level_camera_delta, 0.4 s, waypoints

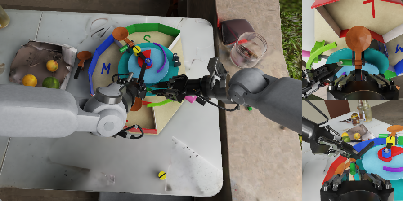R 5 759 340, -87 47 17, 31 25 92, 22. L -35 751 370, 22 73 65, -95 0 32, 14. Camera 896, 0 93 37, 100 0 0

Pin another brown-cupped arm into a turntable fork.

R508496497500500500499 L500500500500500500486
